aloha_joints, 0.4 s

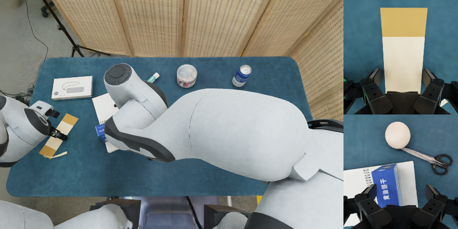R joints 24 17 23 -123 -10 138 79, 393 160 133, 0 0 -100, -95 -32 0, 85. L joints 28 19 11 -145 -13 163 26, 343 550 11, 0 0 -100, -35 -94 0, 72. Camera 147 17 839, 37 2 -93, 6 -100 1
[0.482, 0.324, 0.195, -2.529, -0.225, 2.845, 0.460, 0.85, 0.416, 0.293, 0.398, -2.140, -0.168, 2.404, 1.386, 1.00]

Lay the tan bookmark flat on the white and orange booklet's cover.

[0.479, 0.308, 0.201, -2.534, -0.221, 2.835, 0.457, 0.61, 0.416, 0.293, 0.398, -2.140, -0.168, 2.404, 1.386, 1.00]
